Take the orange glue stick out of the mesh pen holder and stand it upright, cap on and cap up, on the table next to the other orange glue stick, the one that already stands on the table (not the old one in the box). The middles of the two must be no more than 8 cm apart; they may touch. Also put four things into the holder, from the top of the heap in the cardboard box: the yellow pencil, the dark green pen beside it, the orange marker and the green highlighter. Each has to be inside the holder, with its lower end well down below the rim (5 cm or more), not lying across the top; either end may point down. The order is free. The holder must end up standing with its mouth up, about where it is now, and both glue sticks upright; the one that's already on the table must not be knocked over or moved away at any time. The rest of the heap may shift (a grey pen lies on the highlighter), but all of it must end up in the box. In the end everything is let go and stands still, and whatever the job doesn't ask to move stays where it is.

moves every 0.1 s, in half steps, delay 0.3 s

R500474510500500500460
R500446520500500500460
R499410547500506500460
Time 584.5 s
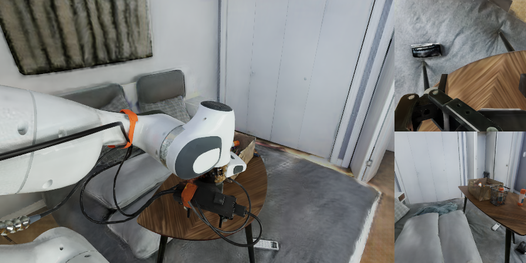C529 R503634353491600500406492532087e425536271

R494382569500512500465
R491400589498526499474
R492428598497538500483
R494464579495534504492
R497490579493540502500
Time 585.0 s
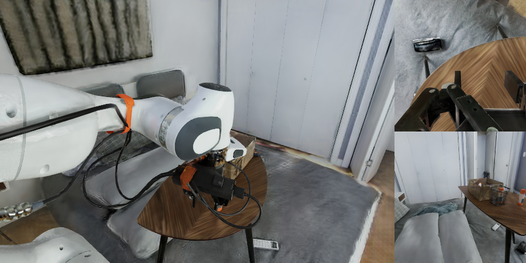C529 R504623359493600502407493535053e426536272

R499500583493546502500
R499502593494552501500
R503502601496554499500
R506502603497556498500
R509502603498558499500
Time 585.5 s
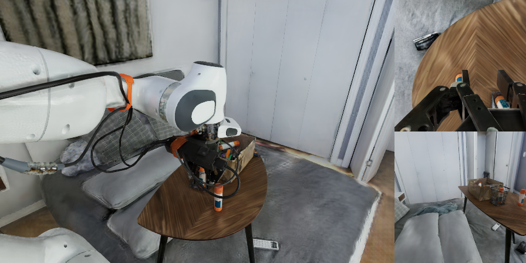C529 R502617373494600501418495557040e429532281

R509502603498558499500
R509502603500558497500
R510502599500556497500
R509500590498550499500
R507500569498538499500
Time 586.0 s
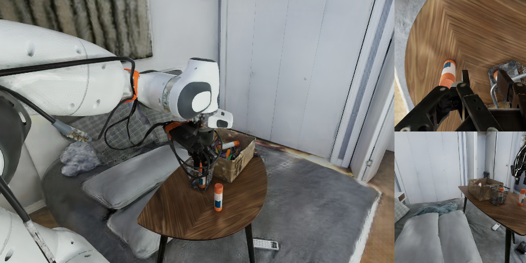C529 R501618391497600501442497581040e435529293

R507498559500532500500
R509498550500528500500
R508498545500526500500
R506498535500520500500
R507498531500516500500
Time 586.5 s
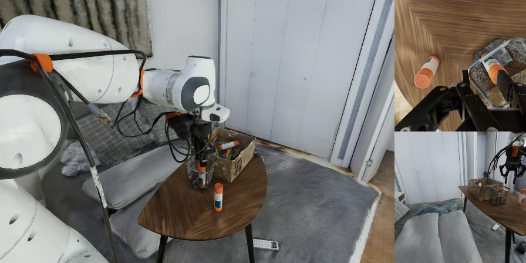C529 R501618404499600501465499593040e440528303

R505498526501514498500
R505496526501514498500
R505496526500514497500
R506498525500514497500
R507498523500512497500
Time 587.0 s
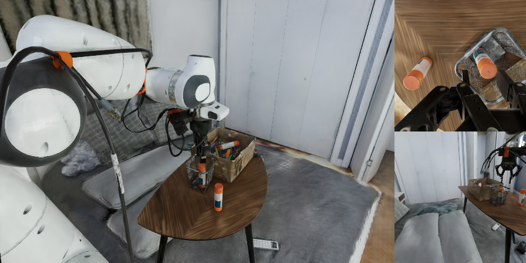C529 R502619409499600501475499597040e442528307

R509498517498510499500
R509498512500506497500
R509498507
R509498505
R508496503
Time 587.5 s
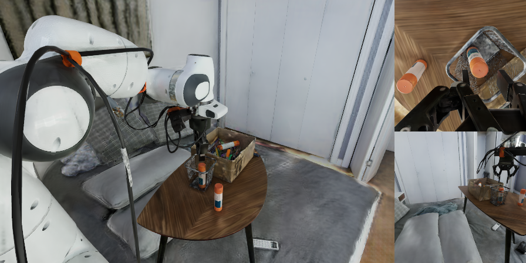C529 R501619413499600501481499598040e443528309

R508496503
R508498503
R506500502
R503500502
hold
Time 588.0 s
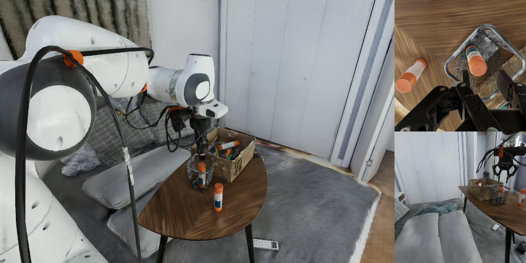C529 R502618413499600501482499598040e444528310

hold
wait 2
R500512500500508500500
R502526501500516500500
R502540501500520500500
R500550500499522502500
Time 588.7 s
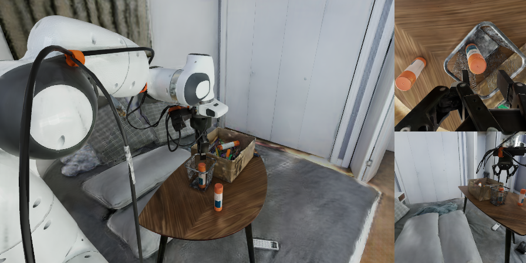C529 R502618413500600501482499598040e444528310

R500556497499516502500
R499556494500510500500
R498554493
R495552491
R495542491
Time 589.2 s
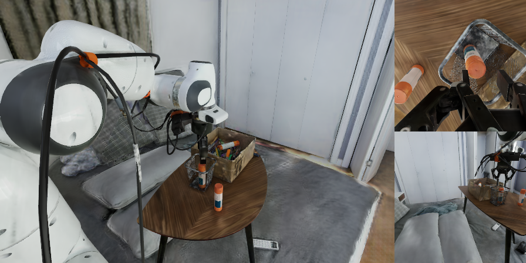C529 R503625415500600501493499600040e446529313

R493544487
R493544487
R491546485
R491546485499500502460
R491546485499500502460
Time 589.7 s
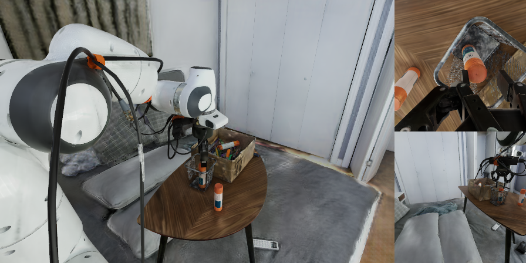C529 R504628416500600501495499600041e447529314

R491546485499500502461
R488550486498500503470
R487552485498500503480
R485554483495500504489
R485554481495500504500
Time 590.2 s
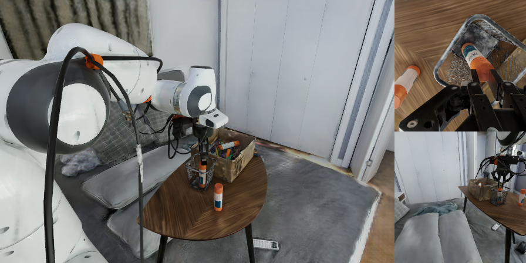C529 R504627416501600502495498600015e446529313

R483554479494500505500
R484554478494500505500
R484554478494500505500
R484554478494500505500
R484554478494500505500
R484554478494500505500
R484554478494500505500
R484528478494500505500
R484502478494500505500
R484458478494500505500
R484414478494500505500
R488376483
R489354484
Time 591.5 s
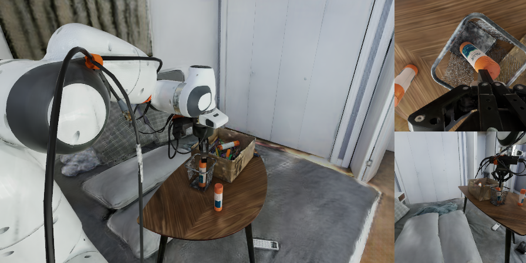C529 R504627416501600502495498600000e446529313

R489370484
R489394484
R491438485
R493470487
R493492487
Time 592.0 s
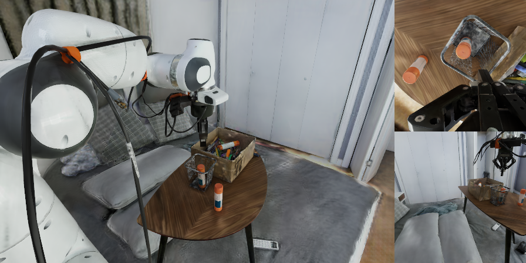C529 R504606416502600501495499600000e444528310

R493498487
R493500489
R494498495
R493498499
R492496501
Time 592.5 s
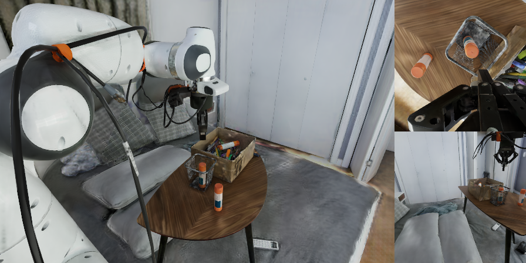C529 R504601414501600500496500600000e443528310

R493498502
R494498501
hold
hold
hold
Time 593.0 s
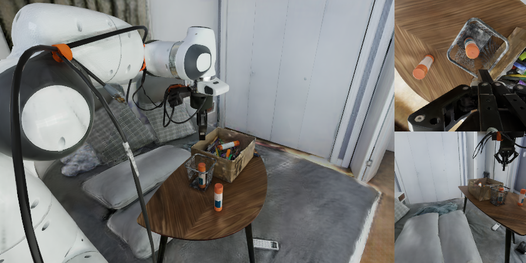C529 R503601414500600500496500600000e443528310

hold
hold
hold
hold
hold
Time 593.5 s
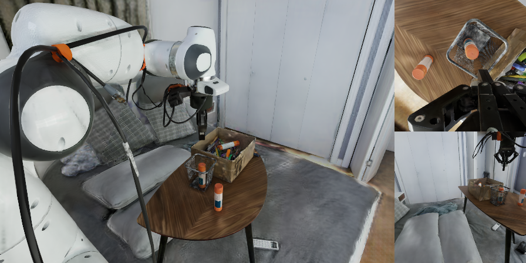C529 R503600414499600500495500600000e443528309

hold
R500530500500500500540
R500556500500500500540
R502584501501500498539
R504602505501500498530
R505584506502500497522
R504586508502500497513
R505580509504500498505
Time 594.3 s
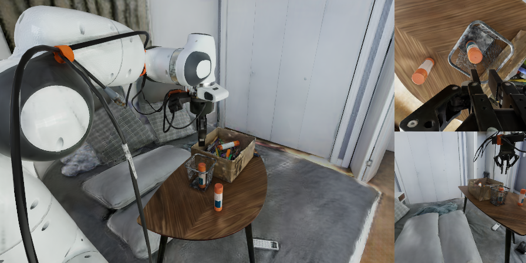C529 R502609413499600499495501600027e444528310

R505568509
R505564509
R504558511
R504546511
R503542512
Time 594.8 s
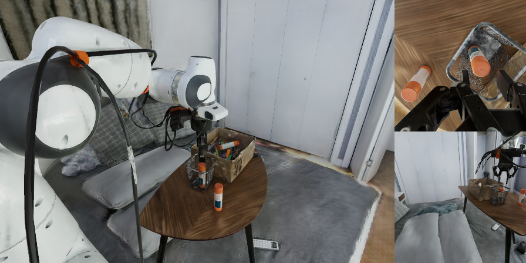C529 R502621412498600499495501600040e445528311

R503536512
R503534512
R503532512
R506528512
R506526512
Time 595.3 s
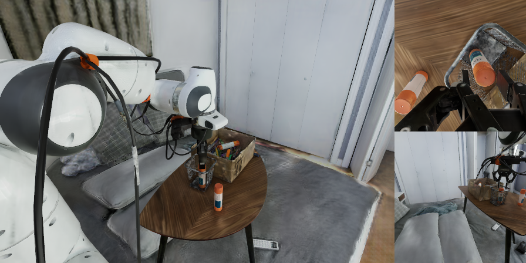C529 R502629412498600499495500600040e446529312

R506526512
R504524511
R504522511
R504518511
R503514512502500497460
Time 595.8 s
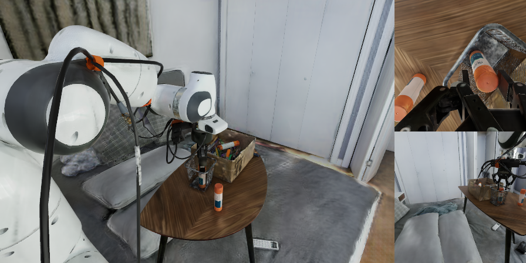C529 R502632412498600500495500600040e446529313

R505512514502500497460
R505510514502500497461
R506510512502500497470
R506510512502500497472
R504510511502500497472
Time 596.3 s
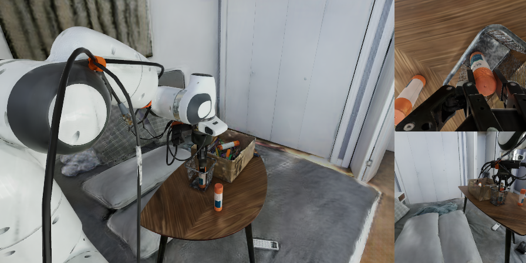C529 R502633412498600500495500600027e447529313

R502510507500500497472
R502510504
R502510501
R502510501
R502510501
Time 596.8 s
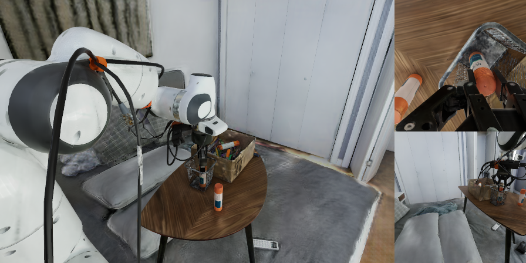C529 R503633414499600501495499600027e447529314

R502508501
R502508501
R502508501
R502508501
R502508501
R502508501
R502508501
R502508501
R502508501
R502508501
R502508501
R502508501
R503508500
R503482500
R503456500
R503412500
R501370498
R499340494
R499326489
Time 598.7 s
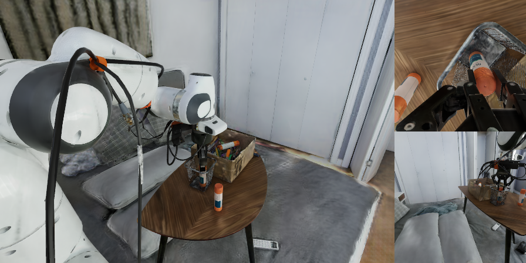C529 R503632414500600501494499600027e446529313

R498348486
R499374482
R501418483
R501450483
R501470483
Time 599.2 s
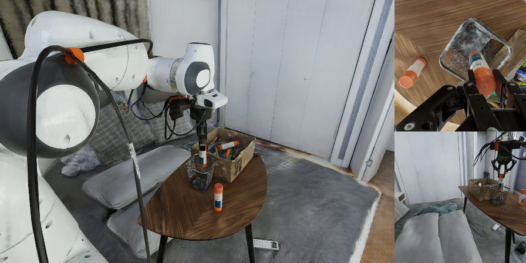C529 R503607416501600502494498600027e444528310

R501476483
R501476483
R501478486
R500484490
R499490494
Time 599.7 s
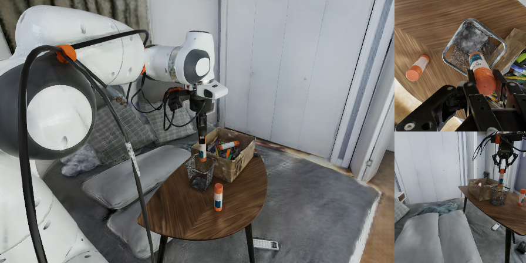C529 R503603415500600501494499600027e444528310

R498496496
hold
hold
hold
hold
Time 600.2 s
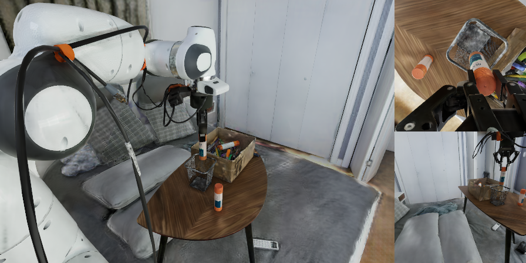C529 R503601414500600500495500600027e444528310

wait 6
R510502490500490500490
R522502482501480498490
R539500469503464500490
R551500461503454500490
R560500455503446500490
R561500457503444500490
R560502458501442498490
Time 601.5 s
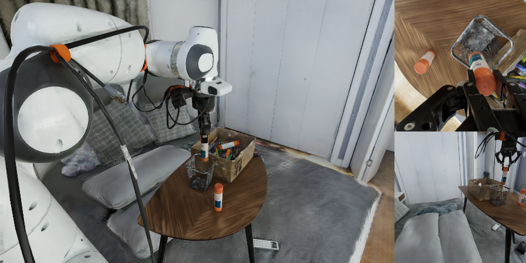C529 R506601410499600500483500599027e444528308

R559502460501440498490
R559506460501440498490
R559510460503440500490
R553538465503448500490
R545562474504456498490
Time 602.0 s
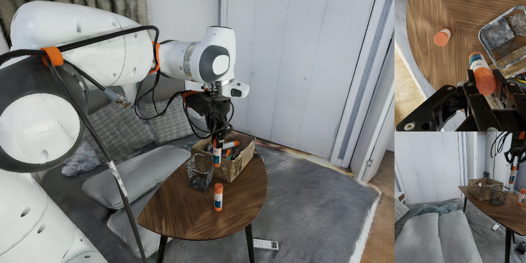C529 R516601402499600499454500589027e444528306

R535572484502466497490
R522584494502476497490
R516592502502486497490
R512586507502490497490
R511584509502492497490
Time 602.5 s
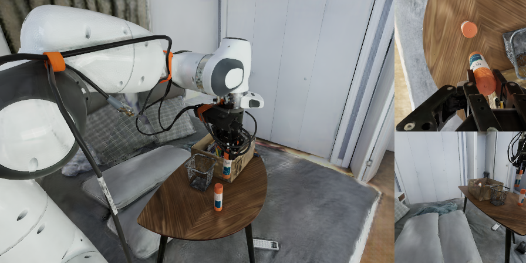C529 R524608395498600499433499574027e446528306

R513574510502494497490
R513564510502494497490
R513546513502494497490
R513538513502494497490
R513532513502494497490
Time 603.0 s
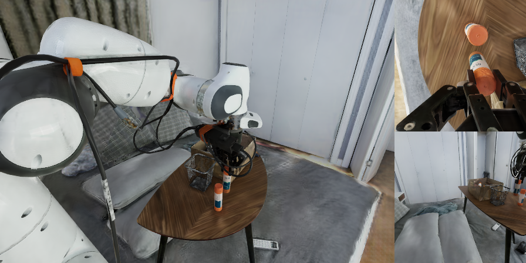C529 R524624394498600499431499572027e447528307

R513530513502494497490
R513528513502494497490
R513524513502496497490
R513524513502496497490
R513524513502496497490
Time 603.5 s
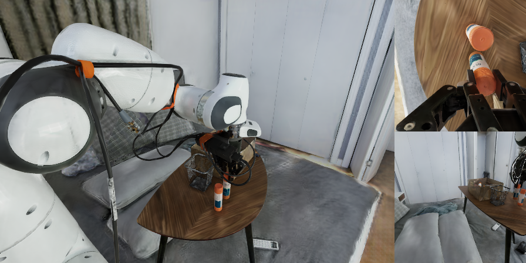C529 R524630394498600499430499572027e448528308

R513522513502496497490
R513520513502496497490
R512516514502496497490
R512512514502496497520
R512508514502496497520
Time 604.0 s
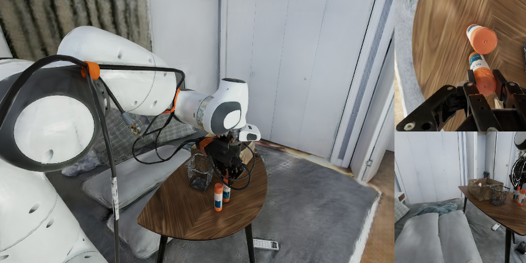C529 R524633394498600499430499572027e449528309

R512508514502496497520
R512508514502496497514
R510508510501496498505
R507506508
R504502505
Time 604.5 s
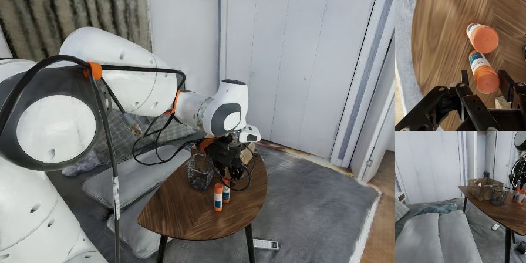C529 R524634395499600500430499572045e449528309

R505498504
R503496502
R503494502
R502496501
hold
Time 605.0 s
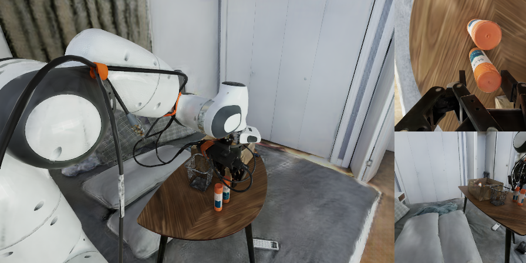C529 R525635395499600500429499570047e450529310

hold
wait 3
R498470499
R498442499
R501412521497496498472
R501394541495492496472
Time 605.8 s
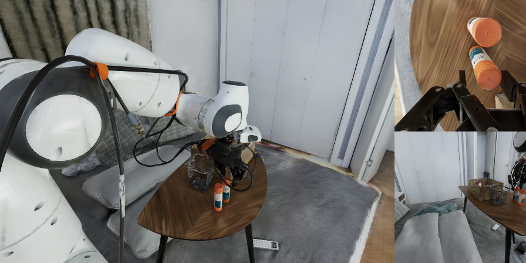C529 R526634396499600500429499570047e450529310

R500418566493488492475
R501452584491486493484
R502488595489486491493
R504508579489490494500
R509514580486492495500
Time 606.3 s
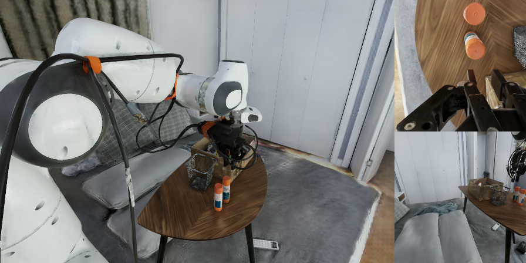C529 R527620402502600499425502567023e450529312

R511510584488490493500
R511502594488490493500
R507500579489492494500
R508500582489492494500
R509500586491492493500
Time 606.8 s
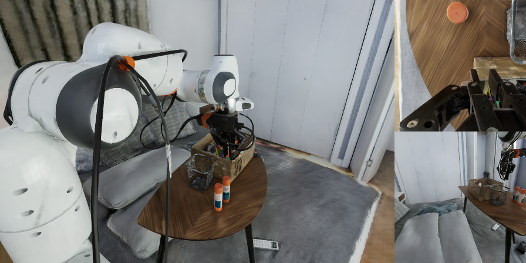C529 R527620417508599494419510558019e456532322

R509500596489490491500
R507500579492492494500
R506504583492492494500
R508506587491492493500
R508506587491492493500
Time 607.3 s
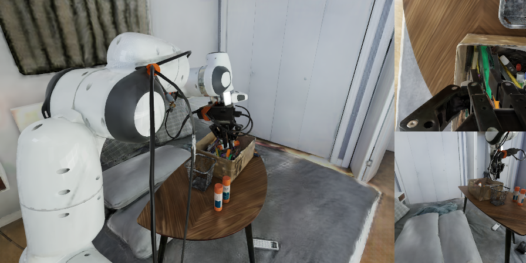C529 R529620434515598488415519548019e462538336

R507512589491492495500
R508518582492494497500
R509518570494496498500
R508514552
R507510541497498500500
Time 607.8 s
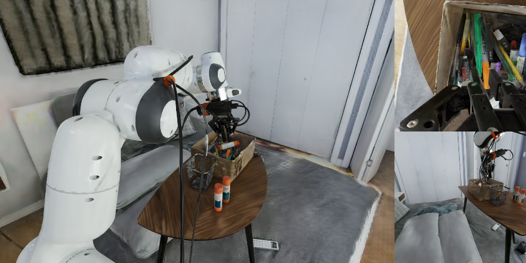C529 R530622447520597485413525542019e466546347

R504508534498498499500
R504506528
R500506526497496500500
R501506521
R501506521
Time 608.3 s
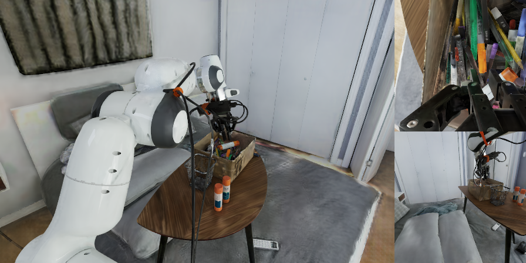C529 R531625455523596483412528539019e468554356

R502508520
R501508518499498502500
R500504513
R499502507
hold
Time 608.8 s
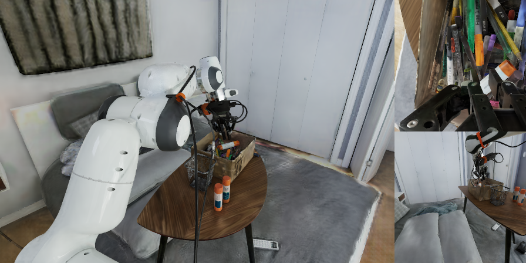C529 R531627459523596482412529538019e469558360

hold
R498496499
R498496499
hold
hold
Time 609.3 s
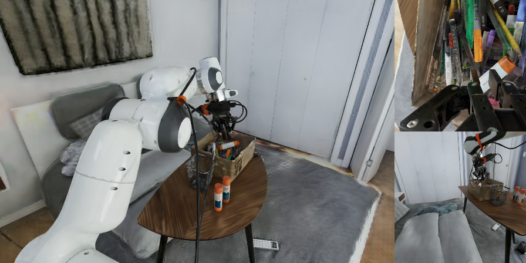C529 R531628461524596482412529537019e470560361

hold
hold
hold
hold
hold
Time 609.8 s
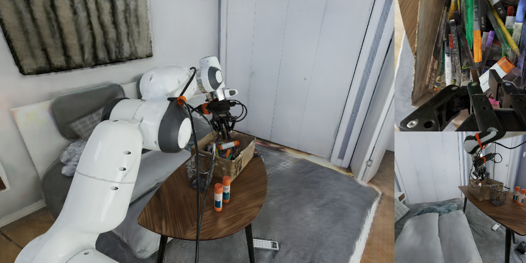C529 R531627461523596482412528537019e470560361

hold
hold
hold
hold
R502520494497498500500
